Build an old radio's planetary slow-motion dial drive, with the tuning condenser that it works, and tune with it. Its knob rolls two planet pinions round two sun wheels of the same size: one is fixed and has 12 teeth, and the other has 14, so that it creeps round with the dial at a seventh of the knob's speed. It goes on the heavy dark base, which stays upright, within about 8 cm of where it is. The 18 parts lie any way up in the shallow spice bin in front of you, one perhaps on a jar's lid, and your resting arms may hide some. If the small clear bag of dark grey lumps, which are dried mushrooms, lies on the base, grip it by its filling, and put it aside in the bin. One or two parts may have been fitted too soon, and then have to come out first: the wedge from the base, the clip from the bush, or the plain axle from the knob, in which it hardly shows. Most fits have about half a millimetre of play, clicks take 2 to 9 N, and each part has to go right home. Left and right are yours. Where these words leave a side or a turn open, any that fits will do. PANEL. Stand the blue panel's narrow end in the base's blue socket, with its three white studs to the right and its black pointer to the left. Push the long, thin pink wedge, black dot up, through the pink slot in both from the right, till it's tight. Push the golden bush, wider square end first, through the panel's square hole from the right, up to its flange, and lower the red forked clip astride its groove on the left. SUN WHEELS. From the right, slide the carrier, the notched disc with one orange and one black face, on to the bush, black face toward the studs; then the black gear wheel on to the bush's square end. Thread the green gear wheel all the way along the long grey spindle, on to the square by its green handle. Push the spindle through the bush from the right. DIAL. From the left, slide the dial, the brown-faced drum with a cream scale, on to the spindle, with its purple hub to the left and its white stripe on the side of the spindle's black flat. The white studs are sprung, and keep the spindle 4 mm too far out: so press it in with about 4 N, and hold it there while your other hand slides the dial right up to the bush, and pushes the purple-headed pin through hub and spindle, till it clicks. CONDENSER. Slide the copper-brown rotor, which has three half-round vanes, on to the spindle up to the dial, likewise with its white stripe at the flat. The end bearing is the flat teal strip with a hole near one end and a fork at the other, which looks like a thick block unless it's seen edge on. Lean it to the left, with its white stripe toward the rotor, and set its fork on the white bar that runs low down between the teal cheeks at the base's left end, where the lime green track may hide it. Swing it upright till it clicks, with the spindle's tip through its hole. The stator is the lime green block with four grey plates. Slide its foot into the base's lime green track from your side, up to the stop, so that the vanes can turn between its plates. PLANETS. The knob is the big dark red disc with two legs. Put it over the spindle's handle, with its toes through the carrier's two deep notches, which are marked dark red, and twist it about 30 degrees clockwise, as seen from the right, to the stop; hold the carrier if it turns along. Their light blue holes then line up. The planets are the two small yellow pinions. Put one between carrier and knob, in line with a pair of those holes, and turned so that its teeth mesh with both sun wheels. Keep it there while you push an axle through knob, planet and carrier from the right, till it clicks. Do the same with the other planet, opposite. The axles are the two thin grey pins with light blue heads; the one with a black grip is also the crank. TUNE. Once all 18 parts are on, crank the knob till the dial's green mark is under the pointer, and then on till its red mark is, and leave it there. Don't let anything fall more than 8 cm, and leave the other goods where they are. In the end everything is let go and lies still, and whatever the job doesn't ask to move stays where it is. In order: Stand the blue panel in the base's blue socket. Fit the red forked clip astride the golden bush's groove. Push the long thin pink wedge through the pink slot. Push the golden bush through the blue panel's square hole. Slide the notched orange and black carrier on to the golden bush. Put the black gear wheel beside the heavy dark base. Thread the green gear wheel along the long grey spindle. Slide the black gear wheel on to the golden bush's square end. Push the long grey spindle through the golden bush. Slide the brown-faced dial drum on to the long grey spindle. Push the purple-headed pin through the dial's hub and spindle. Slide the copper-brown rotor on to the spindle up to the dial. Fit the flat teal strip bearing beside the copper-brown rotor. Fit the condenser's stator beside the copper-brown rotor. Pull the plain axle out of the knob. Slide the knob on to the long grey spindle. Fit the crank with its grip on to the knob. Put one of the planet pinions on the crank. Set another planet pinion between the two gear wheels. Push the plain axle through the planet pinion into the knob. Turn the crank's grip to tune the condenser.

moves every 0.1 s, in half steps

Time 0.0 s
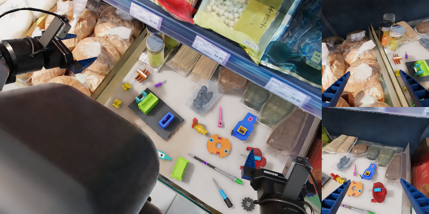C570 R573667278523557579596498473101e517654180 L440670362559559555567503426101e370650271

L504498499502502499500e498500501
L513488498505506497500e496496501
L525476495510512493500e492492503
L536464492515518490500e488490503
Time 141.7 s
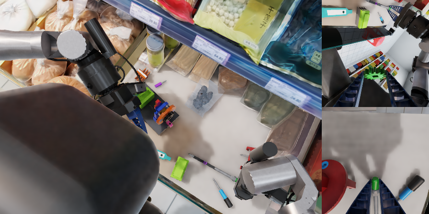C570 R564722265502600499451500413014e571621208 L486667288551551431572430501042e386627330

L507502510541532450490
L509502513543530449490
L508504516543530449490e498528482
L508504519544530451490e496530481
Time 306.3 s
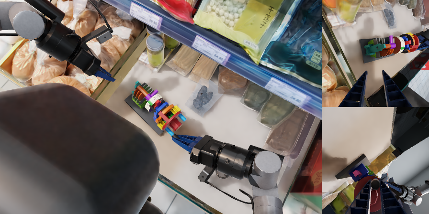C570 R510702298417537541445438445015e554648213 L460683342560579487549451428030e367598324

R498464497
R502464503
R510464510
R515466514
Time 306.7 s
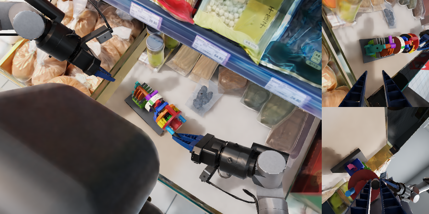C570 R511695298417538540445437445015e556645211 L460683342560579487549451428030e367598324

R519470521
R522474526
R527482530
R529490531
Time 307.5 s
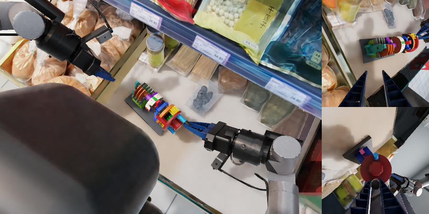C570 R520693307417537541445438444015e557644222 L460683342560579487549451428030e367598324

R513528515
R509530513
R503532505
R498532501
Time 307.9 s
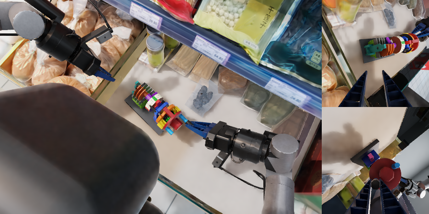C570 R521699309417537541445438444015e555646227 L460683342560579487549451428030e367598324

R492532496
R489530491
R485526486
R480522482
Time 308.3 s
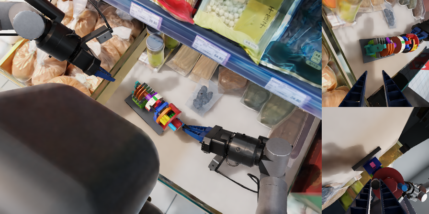C570 R519705307417537541445438444015e553648227 L460683342560579487549451428030e367598324

R477514477
R476510475
R476500475
R476494475
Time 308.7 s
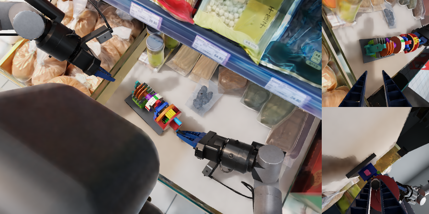C570 R515706303417537541445438444015e552649221 L460683342560579487549451428030e367598324

R479484476e493508458
R480478477e495504460
R484470484
R489468488
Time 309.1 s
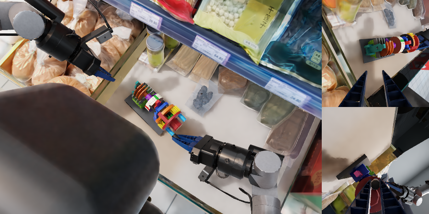C570 R510701298417538541445438445015e552649213 L460683342560579487549451428030e367598324

R497464495
R500462500
R507464507
R511466512
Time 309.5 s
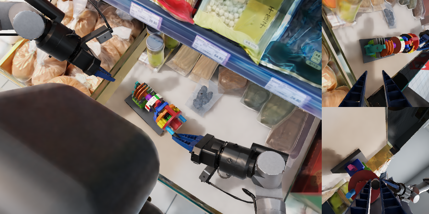C570 R511695298417538540445437445015e554647210 L460683342560579487549451428030e367598324

R518468519
R521470524
R526480528
R529488529
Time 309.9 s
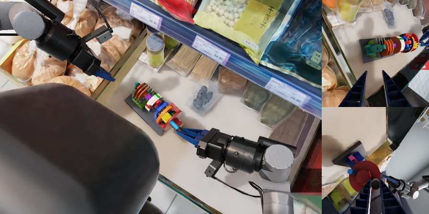C570 R514691302416537540446437444015e556646214 L460683342560579487549451428030e367598324

R529496531
R527504530
R525514526
R520520523
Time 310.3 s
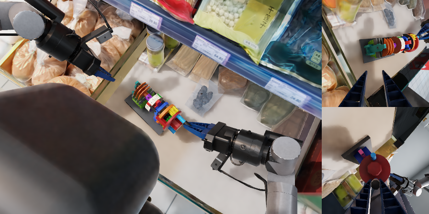C570 R520692307417537541445438444015e556645221 L460683342560579487549451428030e367598324

R514524517
R511528512
R505520507
R501512504
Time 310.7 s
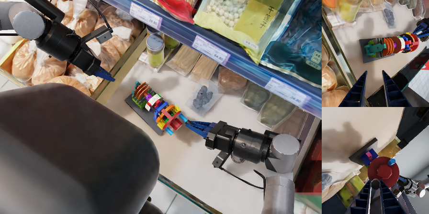C570 R521697309417537541445438444015e555646226 L460683342560579487549451428030e367598324

R501506502
hold
hold
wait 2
R499500503500500500514
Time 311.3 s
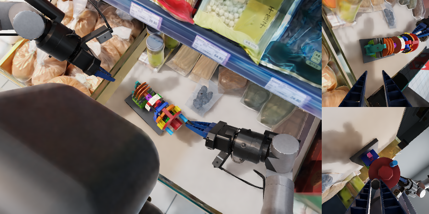C570 R521698309417537541445438444015e555646226 L460683342560579487549451428030e367598324

R498500501500500500514
R500498500500500500510
hold
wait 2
R514494493
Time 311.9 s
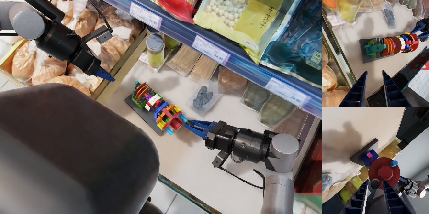C570 R522697309416537541445438444028e555646226 L460683342560579487549451428030e367598324

R527488486
R554478476
R571470469
R564476476
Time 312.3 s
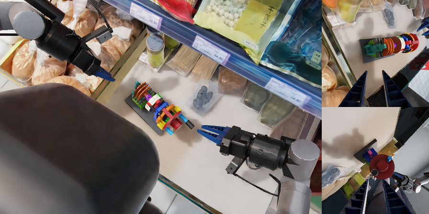C570 R532693303416537540445438444028e558642225 L460683342560579487549451428030e367598324

R543482485
R520490494
R507496500
hold
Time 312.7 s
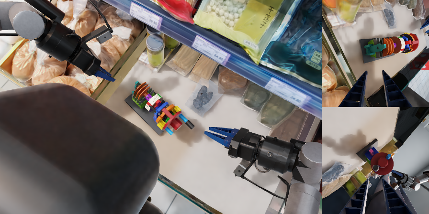C570 R536692302417537541445438444028e560641225 L460683342560579487549451428030e367598324

hold
hold
hold
hold
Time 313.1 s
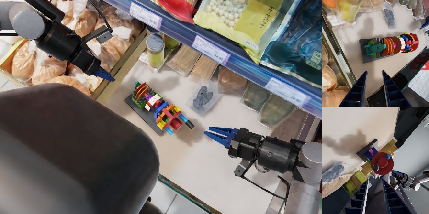C570 R536691302417537541445438444028e560641225 L460683342560579487549451428030e367598324

hold
hold
hold
hold
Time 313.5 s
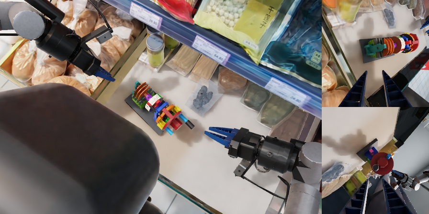C570 R536691302417537541445438444028e560641225 L460683342560579487549451428030e367598324

hold
hold
hold
hold
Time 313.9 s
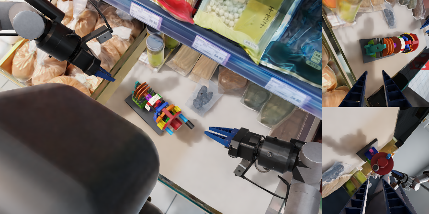C570 R536691302417537541445438444028e560641225 L460683342560579487549451428030e367598324

done
